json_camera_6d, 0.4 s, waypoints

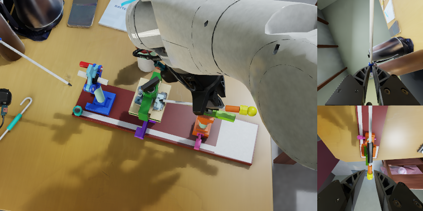R 134 -14 698, 47 46 75, 23 -89 40, 22. L -372 -142 761, 21 -92 32, -33 24 91, 12. Camera 834, 0 -41 -91
{"right": {"position": [0.134, -0.014, 0.698], "rotation": [-0.850, 0.019, 0.526, 0.228, -0.887, 0.401], "gripper": 0.022}, "left": {"position": [-0.372, -0.142, 0.761], "rotation": [0.921, 0.299, 0.251, -0.328, 0.241, 0.913], "gripper": 0.012}}

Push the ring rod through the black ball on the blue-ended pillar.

{"right": {"position": [0.134, -0.013, 0.698], "rotation": [-0.851, 0.016, 0.525, 0.230, -0.887, 0.399], "gripper": 0.022}, "left": {"position": [-0.382, -0.138, 0.760], "rotation": [0.978, 0.133, 0.159, -0.193, 0.304, 0.933], "gripper": 0.000}}
